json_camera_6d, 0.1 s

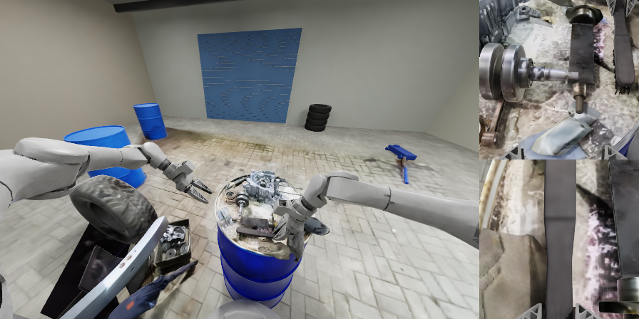R 167 349 635, -34 77 53, 17 -51 85, 19. L -163 189 705, 69 65 32, -9 51 -85, 55. Base. Camera 669, 0 -86 -51
{"right": {"position": [0.167, 0.349, 0.635], "rotation": [-0.925, -0.376, -0.045, 0.165, -0.508, 0.846], "gripper": 0.019}, "left": {"position": [-0.163, 0.189, 0.705], "rotation": [0.717, -0.562, -0.412, -0.090, 0.512, -0.855], "gripper": 0.055}, "base": [0.000, 0.000, 0.000]}

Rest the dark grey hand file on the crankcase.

{"right": {"position": [0.169, 0.350, 0.635], "rotation": [-0.925, -0.376, -0.045, 0.165, -0.508, 0.846], "gripper": 0.000}, "left": {"position": [-0.163, 0.189, 0.705], "rotation": [0.717, -0.562, -0.412, -0.090, 0.511, -0.855], "gripper": 0.056}, "base": [0.000, 0.000, 0.000]}
